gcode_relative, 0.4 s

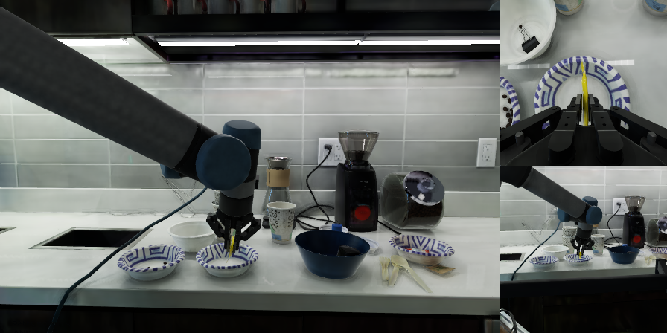R 642 172 63, 10 36 -93, 83 -54 -12, 8. Camera 340 -415 319, 51 85 -10, 86 -51 0

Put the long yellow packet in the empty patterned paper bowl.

G91 G1 X0.2 Y-0.6 Z-19.7 A0.0 B-0.1 C-0.1 S3.8
